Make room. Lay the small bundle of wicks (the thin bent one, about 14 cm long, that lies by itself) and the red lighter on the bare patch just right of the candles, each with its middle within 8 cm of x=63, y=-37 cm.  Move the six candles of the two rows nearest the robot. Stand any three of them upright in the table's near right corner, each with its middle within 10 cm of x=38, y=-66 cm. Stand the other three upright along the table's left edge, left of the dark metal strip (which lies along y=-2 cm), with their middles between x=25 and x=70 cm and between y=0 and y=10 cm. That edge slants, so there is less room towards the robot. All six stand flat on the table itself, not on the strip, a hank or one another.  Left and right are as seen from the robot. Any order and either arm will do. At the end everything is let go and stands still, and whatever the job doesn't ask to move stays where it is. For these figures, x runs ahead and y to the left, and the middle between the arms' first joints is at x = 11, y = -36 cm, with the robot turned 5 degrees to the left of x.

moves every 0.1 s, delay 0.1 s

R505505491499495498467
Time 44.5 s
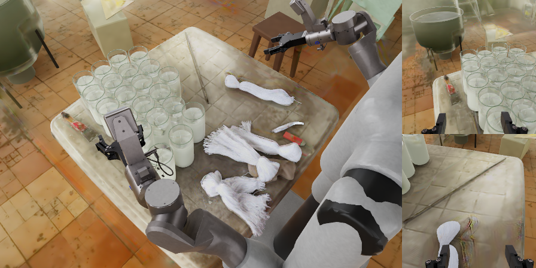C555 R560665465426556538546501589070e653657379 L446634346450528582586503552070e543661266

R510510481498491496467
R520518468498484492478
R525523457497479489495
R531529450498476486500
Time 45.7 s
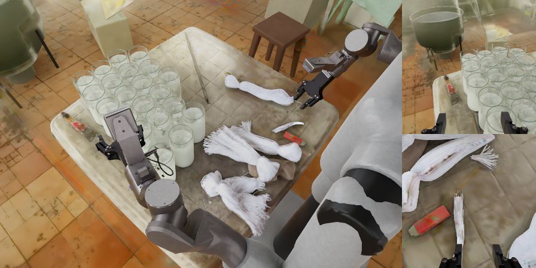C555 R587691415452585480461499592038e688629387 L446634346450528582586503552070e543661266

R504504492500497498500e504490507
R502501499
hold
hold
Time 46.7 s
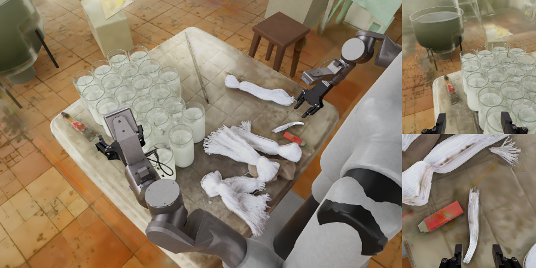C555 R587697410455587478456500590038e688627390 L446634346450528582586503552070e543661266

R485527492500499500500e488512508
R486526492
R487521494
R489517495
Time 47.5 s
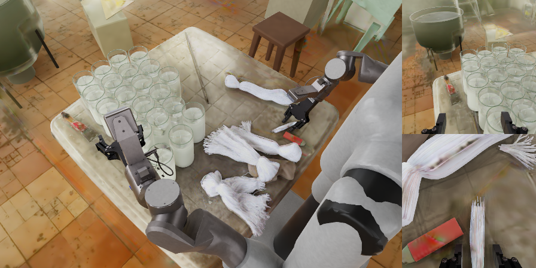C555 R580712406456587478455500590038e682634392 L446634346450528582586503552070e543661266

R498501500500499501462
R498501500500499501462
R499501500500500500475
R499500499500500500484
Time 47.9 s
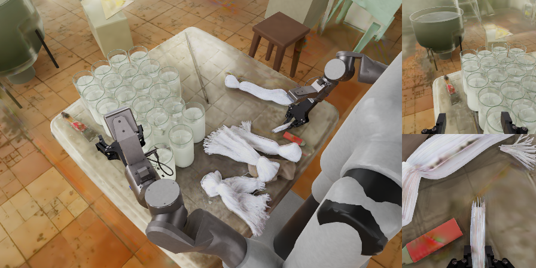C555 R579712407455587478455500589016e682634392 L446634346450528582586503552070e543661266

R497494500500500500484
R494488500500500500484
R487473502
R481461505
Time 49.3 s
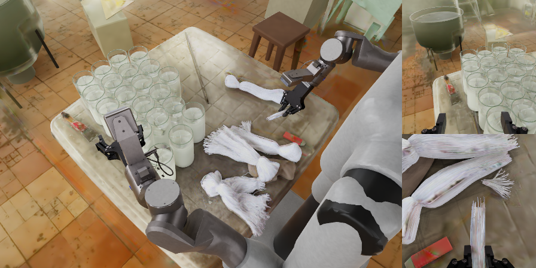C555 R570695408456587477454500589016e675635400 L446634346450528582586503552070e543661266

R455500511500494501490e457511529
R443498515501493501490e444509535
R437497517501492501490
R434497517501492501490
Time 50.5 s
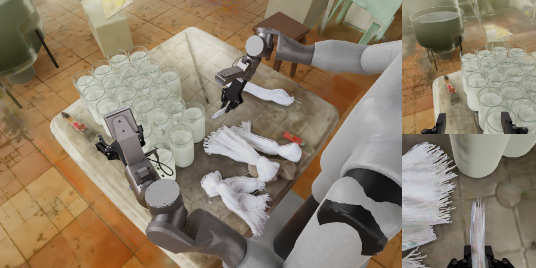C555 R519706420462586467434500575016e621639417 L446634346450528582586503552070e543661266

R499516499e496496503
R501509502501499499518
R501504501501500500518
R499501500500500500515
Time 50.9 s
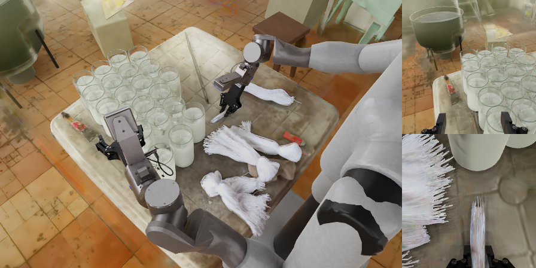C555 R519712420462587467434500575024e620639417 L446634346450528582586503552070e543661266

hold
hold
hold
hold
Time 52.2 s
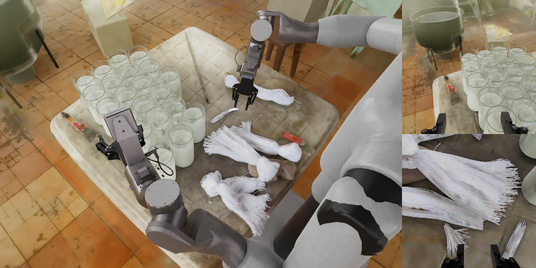C555 R535691411486584447403499525033e622621430 L446634346450528582586503552070e543661266

R540502494501463499500
R539503494501463499500
R538502492501463499500
R538502491501463499500
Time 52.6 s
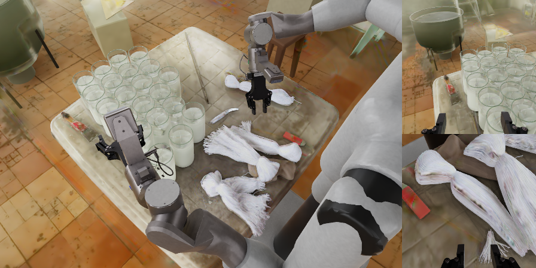C555 R552692406515583446404499471033e614605434 L446634346450528582586503552070e543661266

R538502489500462499500
R535502489500465498500e479480496
R532502490500469498500e483484496
R523500492500477499500
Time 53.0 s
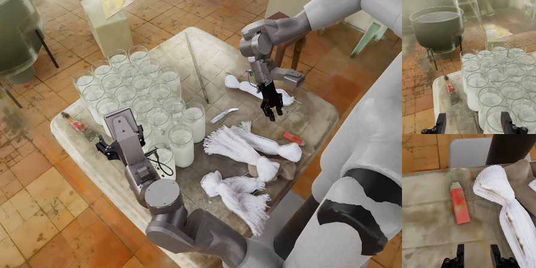C555 R567693402541582460430500428033e606597433 L446634346450528582586503552070e543661266

R516500494500484499500
R508500497500492500500
R503500499e496494499
Re496494499
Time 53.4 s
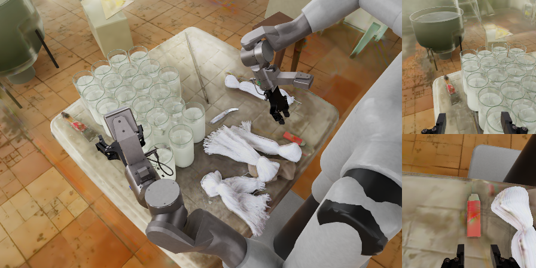C555 R572693400548582468445500416033e604595432 L446634346450528582586503552070e543661266

R500500502
hold
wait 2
R505508497
R510515494
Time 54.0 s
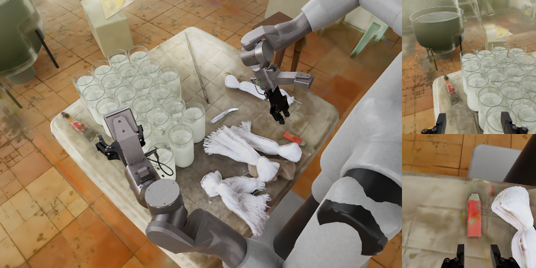C555 R572694400548582469446500416033e603594432 L446634346450528582586503552070e543661266

R515522489
R517526487e500508499
R518526486499502499500e499507499
R519525489
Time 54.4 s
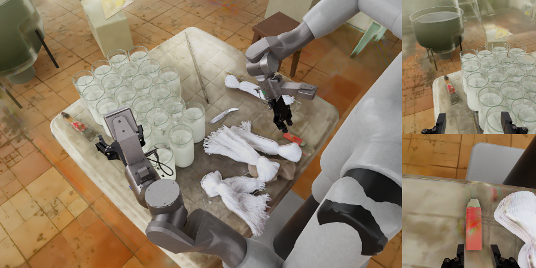C555 R577703396547582468445500417033e605598432 L446634346450528582586503552070e543661266

R515521490
R514517491
R508511494
R505506495
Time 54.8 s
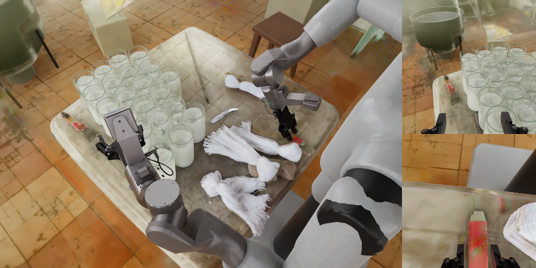C555 R583710393548582469445501417033e605602432 L446634346450528582586503552070e543661266

R501502497
R500501499
R500501499499501501467
R500501499500501500467
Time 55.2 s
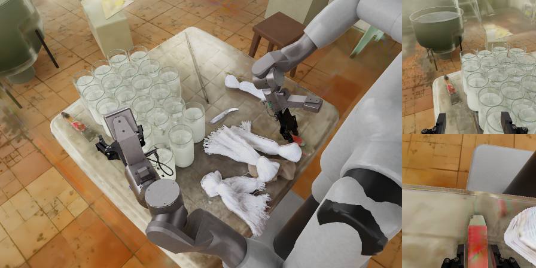C555 R584712392548582468445500417028e606603432 L446634346450528582586503552070e543661266

R501500500500500500476
R500500499500500500476
R498495501500500500476
R495489502
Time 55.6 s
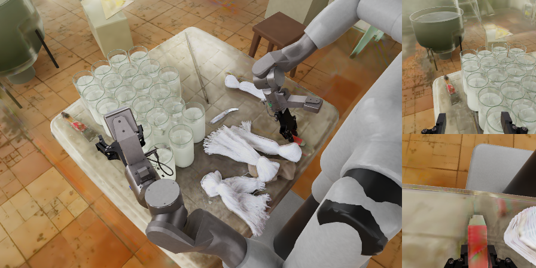C555 R583711392548582468444500417024e606602432 L446634346450528582586503552070e543661266

R489474505
R484463507
R482462509
R484467509
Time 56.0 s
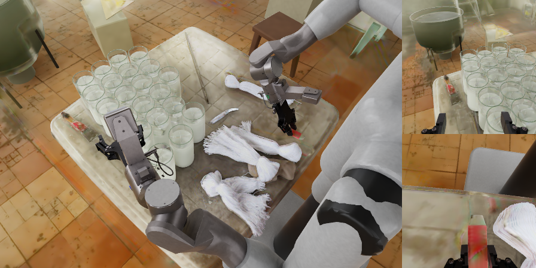C555 R579701393548581467444500417024e605596433 L446634346450528582586503552070e543661266

R491481505
R497494503e495489498
Re496494499
hold
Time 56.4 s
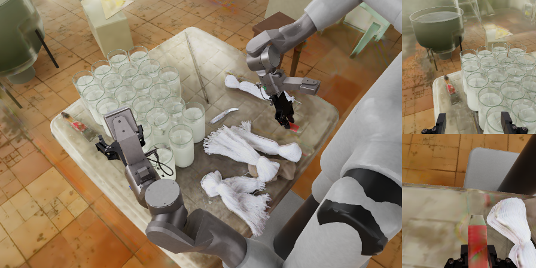C555 R576694395547582468444500417024e603590432 L446634346450528582586503552070e543661266

hold
hold
R494500502500504500490
R488500504500509500490
R475500510500518500490
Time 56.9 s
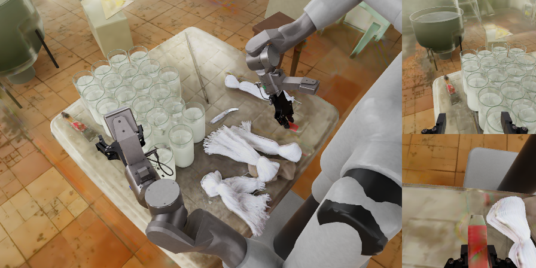C555 R575694395546582466441500419024e603590432 L446634346450528582586503552070e543661266

R466501514500525500490
R455502520501533500490
R450503522501538500490
R447503525501540500490
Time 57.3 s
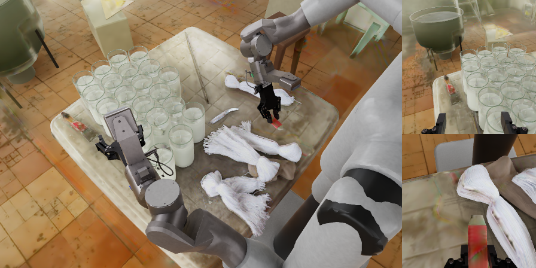C555 R559694400530582450415500448024e602591432 L446634346450528582586503552070e543661266

R446503524500540500490
R445502523500539500490
R445502523500539500490e505515501
R445501522500539501490e506514501
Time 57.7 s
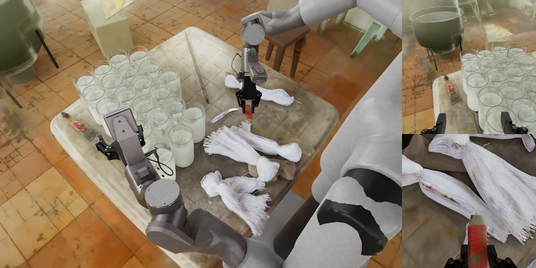C555 R537695410499582443400501503024e602595431 L446634346450528582586503552070e543661266

R445500521499540501490
R451503520500537500490
R454506519500533500490
R463516514500526501490
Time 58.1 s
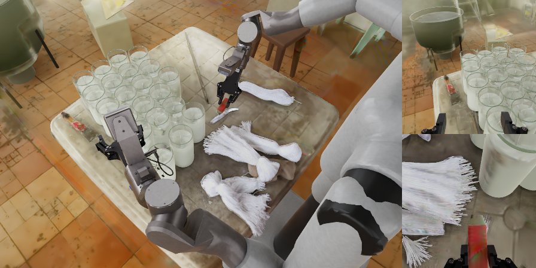C555 R516696419469582452416500555024e602599431 L446634346450528582586503552070e543661266

R470524511500521501490e493525492
R484531505499513500490e493529490
R491532501499507500490
R497526501500503499490
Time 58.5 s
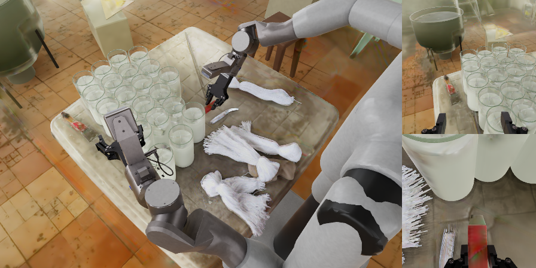C555 R505705422457582462433500574024e600607428 L446634346450528582586503552070e543661266

R498518500
R499509501500501500514
R500505500500501500512
R499501501500500501511
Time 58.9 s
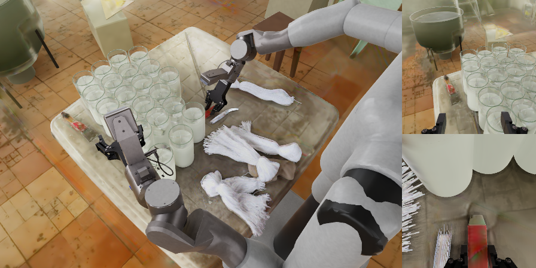C555 R505711422457582462434500575029e597612425 L446634346450528582586503552070e543661266

hold
hold
hold
hold
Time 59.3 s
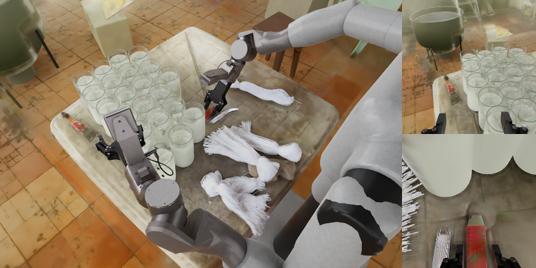C555 R505711423457582462434500575035e597612426 L446634346450528582586503552070e543661266

R500490500
R500479499
R498458499500501500500
R498444498
R496433494501501501500
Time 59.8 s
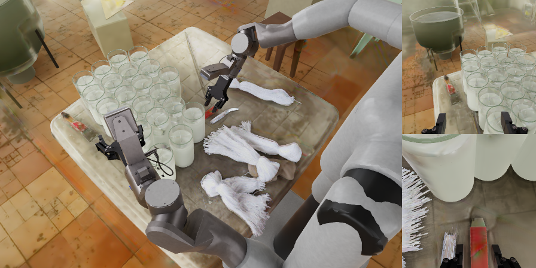C555 R506702421458583462435501576035e601605429 L446634346450528582586503552070e543661266

R496431490501502501500e524469514
R494435475501504500490e521475510
R493441463501506499490
R493454449502506499493
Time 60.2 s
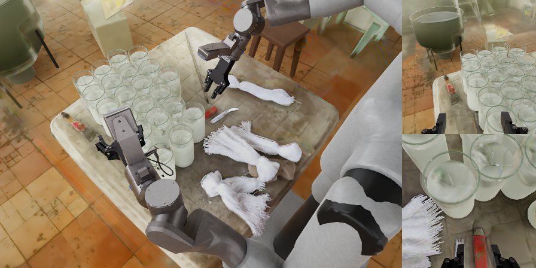C555 R504677415457584467440501580030e608594434 L446634346450528582586503552070e543661266

R492466445503507498500
R495479450502505498500
R495485459501503499500e489509496
R498494479e495509498
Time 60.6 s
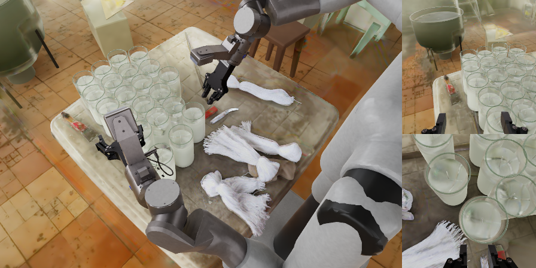C555 R502665397457587475448499585026e606590434 L446634346450528582586503552070e543661266

R500498489
hold
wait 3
R495509497
R490519494
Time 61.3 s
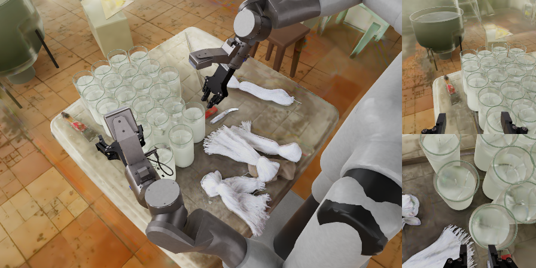C555 R501665393457586474449500586026e605593433 L446634346450528582586503552070e543661266

R488529491
R487534491
R489531492
R490526493
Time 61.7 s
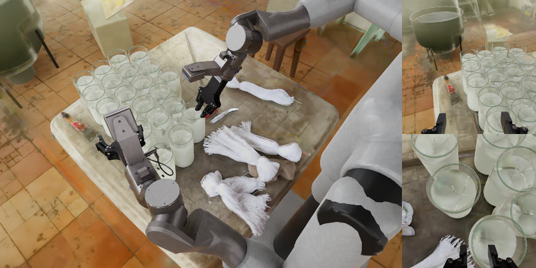C555 R496674390456586474449500586026e599597430 L446634346450528582586503552070e543661266

R493518496
R496512497
R499506499
R500503500
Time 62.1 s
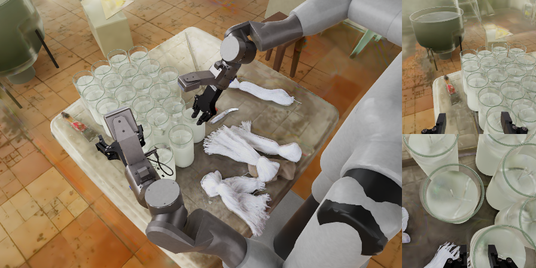C555 R493680388457586474449500586026e596601428 L446634346450528582586503552070e543661266

R500502500500500500474
R499503500500500500474
R500503500501500500485
R500502500501500499494
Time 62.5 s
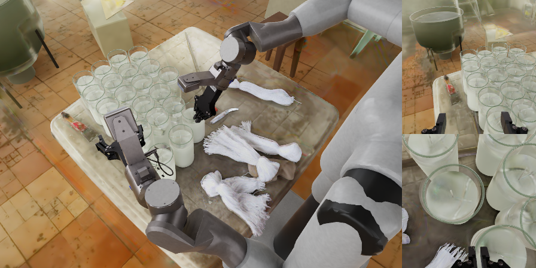C555 R493680388457586474449500586006e596601428 L446634346450528582586503552070e543661266

R502496501500500499494
R504490502500500500494e506500503
R509473504e513494508
R509456504
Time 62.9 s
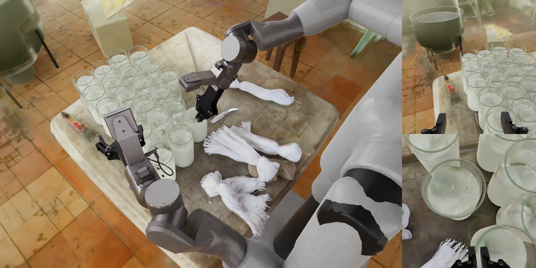C555 R496679388459587475449501586006e597600428 L446634346450528582586503552070e543661266

R507452505
R505456505
R502474503
R498487501
